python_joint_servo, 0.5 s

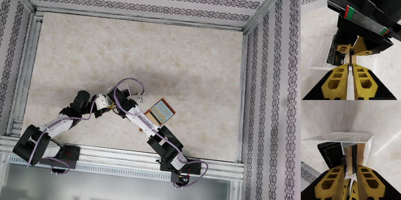R joints 49 110 74 -31 1 116, 281 31 54, 27 28 -92, -87 -35 -36, 20. L joints -24 86 26 19 33 22, 260 73 64, 32 -77 -55, -91 -41 4, 7. Camera 55 -150 1451, 18 2 -98, 11 -99 0
right.servo_j([0.861, 1.917, 1.299, -0.550, 0.021, 2.022])
right.gripper.move(0.020)
left.servo_j([-0.422, 1.494, 0.453, 0.332, 0.584, 0.389])
left.gripper.move(0.007)

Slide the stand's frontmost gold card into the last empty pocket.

left.servo_j([-0.404, 1.483, 0.481, 0.306, 0.598, 0.392])
